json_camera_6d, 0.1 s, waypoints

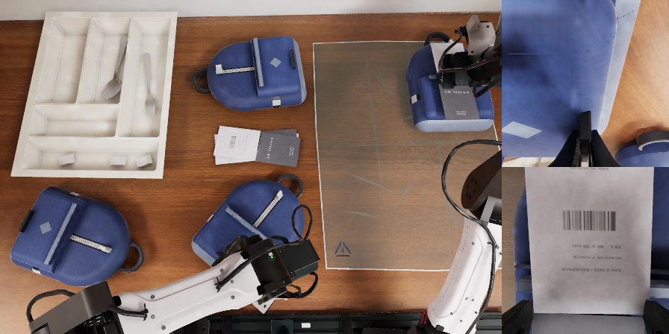R 447 -194 896, -2 0 100, 100 -3 2, 73. L -48 180 795, -32 4 95, -63 74 -24, 6. Camera 896, -2 -32 -95
{"right": {"position": [0.447, -0.194, 0.896], "rotation": [-0.032, -1.000, -0.001, 0.999, -0.032, 0.023], "gripper": 0.073}, "left": {"position": [-0.048, 0.180, 0.795], "rotation": [0.709, 0.674, 0.209, -0.629, 0.738, -0.244], "gripper": 0.006}}

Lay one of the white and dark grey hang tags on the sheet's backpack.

{"right": {"position": [0.457, -0.199, 0.896], "rotation": [-0.020, -1.000, -0.017, 1.000, -0.020, -0.015], "gripper": 0.068}, "left": {"position": [-0.048, 0.181, 0.794], "rotation": [0.708, 0.674, 0.209, -0.628, 0.737, -0.250], "gripper": 0.000}}
